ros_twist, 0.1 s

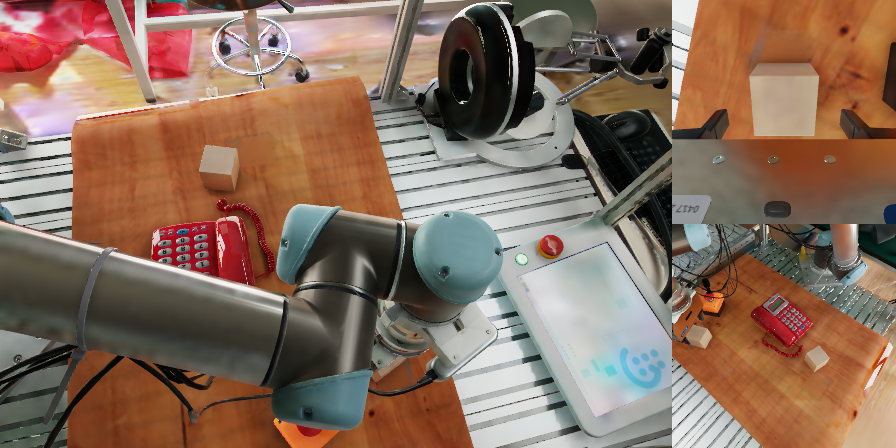R 649 -148 82, 0 -1 -100, -93 -38 0, 93. Camera 479 -278 817, 17 42 -89, 97 -23 8

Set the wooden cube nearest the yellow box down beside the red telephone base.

twist: {linear: {x: 0.000, y: 0.005, z: -0.041}, angular: {x: 0.00, y: 0.00, z: 0.00}}
gripper: {position: 0.093}
